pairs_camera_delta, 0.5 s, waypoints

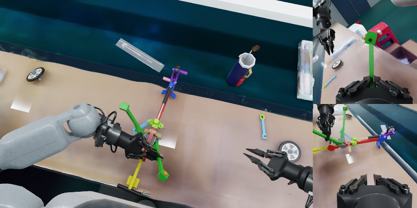R 297 158 878, -65 -26 71, 58 -78 24, 18. L 13 182 902, 82 47 32, -56 78 28, 10. Camera 1060, 0 -29 -96

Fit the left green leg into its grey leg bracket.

R: position x=+0 y=+0 z=+0 rotation rx=-0.1 ry=+0.1 rz=+0.1 grip=-1 | L: position x=-2 y=-6 z=+14 rotation rx=+0.1 ry=-0.6 rz=-0.1 grip=-10
